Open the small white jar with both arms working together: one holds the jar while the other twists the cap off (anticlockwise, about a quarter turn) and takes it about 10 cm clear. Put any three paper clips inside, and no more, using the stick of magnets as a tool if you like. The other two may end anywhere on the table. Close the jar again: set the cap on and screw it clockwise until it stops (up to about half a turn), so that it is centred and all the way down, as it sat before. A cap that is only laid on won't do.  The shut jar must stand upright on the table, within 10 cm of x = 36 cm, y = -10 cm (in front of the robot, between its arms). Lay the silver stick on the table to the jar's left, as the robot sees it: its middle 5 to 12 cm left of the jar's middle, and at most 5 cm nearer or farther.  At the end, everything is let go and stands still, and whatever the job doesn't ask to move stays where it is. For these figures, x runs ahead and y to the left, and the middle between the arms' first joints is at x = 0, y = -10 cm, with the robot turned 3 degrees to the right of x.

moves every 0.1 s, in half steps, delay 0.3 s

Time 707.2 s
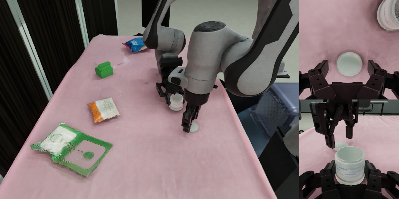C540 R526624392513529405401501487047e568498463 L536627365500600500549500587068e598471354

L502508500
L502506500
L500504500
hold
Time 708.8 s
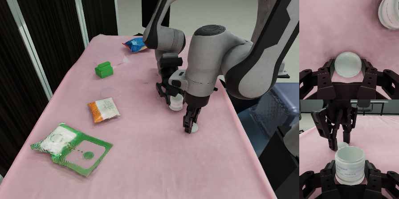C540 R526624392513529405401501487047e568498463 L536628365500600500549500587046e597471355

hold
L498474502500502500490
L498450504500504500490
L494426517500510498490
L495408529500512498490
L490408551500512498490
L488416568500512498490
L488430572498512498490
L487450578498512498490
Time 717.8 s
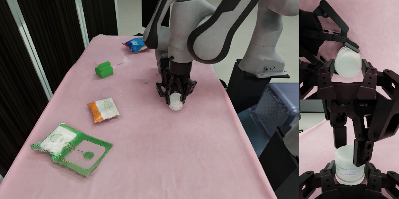C540 R526625393512529405401500487047e568498463 L526617393501600502564501423046e598471357

L497502494496512500490
L497502494496512500490
L497502494496512500490
L497502494496512500490
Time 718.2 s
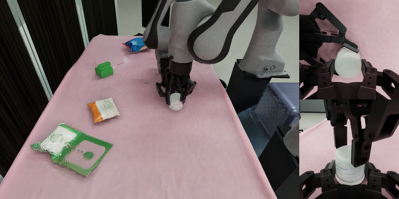C540 R526625393512529405401500487047e568498463 L526617393501600502562501421046e598471357

L497502494496512500490
L497502494496512500490
L497502494496512500490
L497502494496510500490
L497502494496510500490
R502498498498498500527 L497502494496510500519
R502498498498498500527 L497502494496510500519
R502498498498498500527 L497502494496510500519
R497512508504500502520 L496498496496508502512
R494520521508504501512 L490490499
R495520523508504501500 L488486503
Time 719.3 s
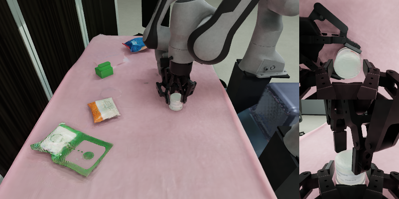C540 R527622389514525404401500485062e568498463 L527618393502600501560499420061e597471357

R495520523508504501500 L490486503
R496520519506502501500 L492488501
R499514512 L496490500
R503510506 L500492498
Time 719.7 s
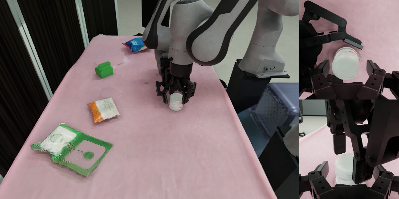C540 R526623391513527405401500486074e568498463 L527618392501600500557499418064e597472358

R504506502 L502494498
R504504500 L504496496
R502504498 L506498495
R498496516 L506476495
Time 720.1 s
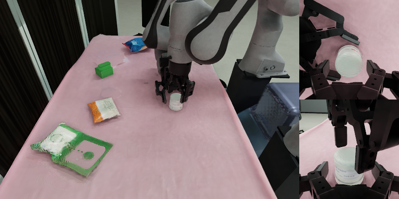C540 R526624392513529405401500487074e568498463 L526618393500600500557500418064e597472357

R494490535 L506452495
R489482564 L506450497500504498500
R487470584 L506454501500506498500
R488464574 L508470501500508498500
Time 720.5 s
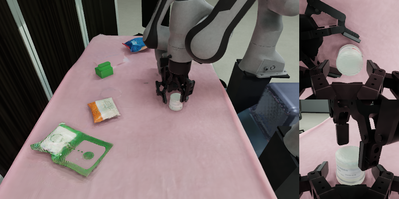C540 R526624394513529405401500486074e568498464 L525616393500600500558500418064e599471357

R491456578 L511482509500512498500
R495452577 L512490517500516496500
R497450581 L513490523500518496500
R498448585 L513492541500526496488
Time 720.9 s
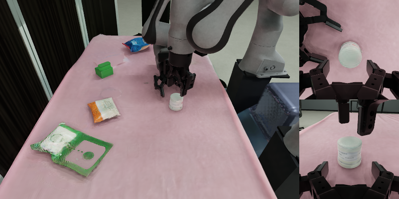C540 R524624404513531406401499486074e569497468 L525610393499600500557501418064e603469355

R498448589496500496500 L509490559500532496488
R498448589495502494500 L508492574500538496491
R498448589495502494500 L505498582500540496500
R496448587496500496500 L506508584500542496500
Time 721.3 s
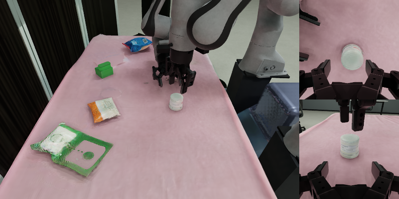C540 R523620419513531406401498486074e571495473 L526608397499600500550500413053e604469355

R496450587e516484518 L504516584500542496500
R492450587e514488517 L501526582498542496500
R490452588 L499532583497542494500
R490454586 L499536583497542494500
